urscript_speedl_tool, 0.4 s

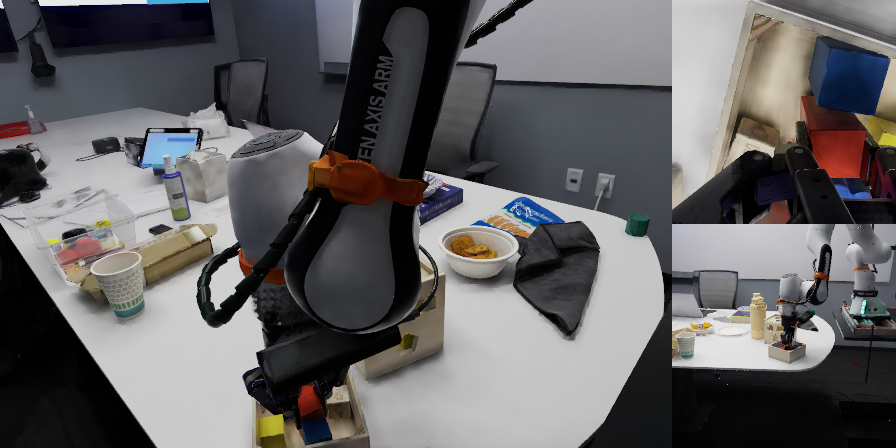R -69 433 384, 0 100 1, -90 1 -44, 29. Camera 481, -3 42 91, 100 8 0

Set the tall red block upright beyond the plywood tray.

speedl(in_tool([-0.015, -0.006, -0.161, 0.00, 0.00, 0.02]), a=5)
rq_move(254)
